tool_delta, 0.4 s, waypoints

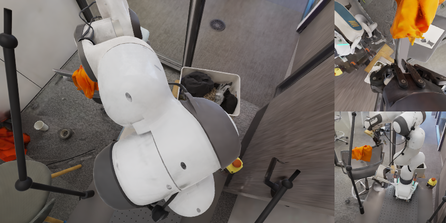R -150 656 479, 3 100 2, -44 -1 90, 22. Camera 1165, 0 93 36, 100 0 0

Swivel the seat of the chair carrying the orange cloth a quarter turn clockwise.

R586492496501504530478
